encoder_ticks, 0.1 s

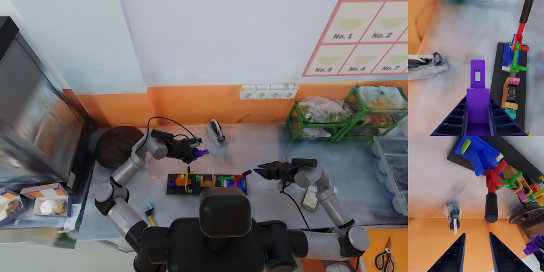R joints 7 -81 -24 -124 -106 59 83, 366 -250 238, 40 52 -76, -58 78 23, 33. L joints -69 62 -37 -99 101 66 124, 447 42 270, 20 -71 -68, -98 -16 -12, 26. Camera -100 49 1320, 53 -3 -85, -5 -100 1
2123,1122,1778,637,842,2723,2993,33,1268,2755,1629,920,3202,2796,3463,26

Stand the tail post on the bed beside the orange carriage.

1914,1080,1955,686,781,2711,2895,32,1223,2723,1640,953,3240,2843,3529,0
